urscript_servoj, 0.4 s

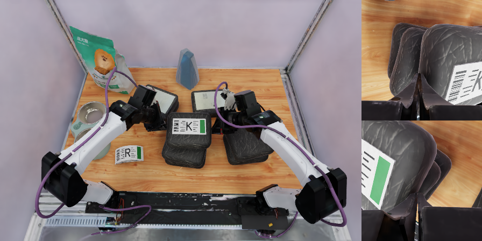R joints 24 73 60 -36 -24 19, 257 -106 177, 37 61 -70, 35 -79 -51, 0. L joints -31 80 71 -46 7 -45, 271 89 180, 41 -39 -82, 11 -88 47, 0. Camera -156 6 947, 51 2 -86, 2 -100 -1
servoj([0.4161, 1.2804, 1.0442, -0.6354, -0.4240, 0.3294]) # right
rq_move(255) # right
servoj([-0.5414, 1.4045, 1.2322, -0.8021, 0.1267, -0.7938]) # left
rq_move(255) # left

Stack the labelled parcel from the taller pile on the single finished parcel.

servoj([0.2523, 1.4747, 1.2349, -0.6813, -0.6367, 0.1415]) # right
servoj([-0.5443, 1.6111, 1.4416, -0.6971, 0.1871, -0.8410]) # left
